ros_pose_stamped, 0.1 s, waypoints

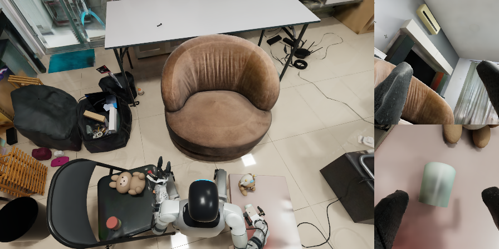R 75 -326 370, 64 3 -77, 45 -82 34, 74. L 255 196 656, 69 -15 71, -59 -69 42, 61. Camera -171 46 1637, 56 3 -82, 5 -100 -1
right_pose: {position: {x: 0.0746, y: -0.3258, z: 0.3698}, orientation: {x: 0.896, y: 0.285, z: 0.330, w: 0.086}}
right_gripper: {position: 0.0740}
left_pose: {position: {x: 0.2553, y: 0.1956, z: 0.6561}, orientation: {x: 0.372, y: 0.079, z: 0.840, w: 0.386}}
left_gripper: {position: 0.0613}

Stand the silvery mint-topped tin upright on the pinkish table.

right_pose: {position: {x: 0.0628, y: -0.3262, z: 0.3551}, orientation: {x: 0.908, y: 0.217, z: 0.350, w: 0.074}}
right_gripper: {position: 0.0741}
left_pose: {position: {x: 0.2555, y: 0.1960, z: 0.6560}, orientation: {x: 0.373, y: 0.078, z: 0.840, w: 0.386}}
left_gripper: {position: 0.0611}
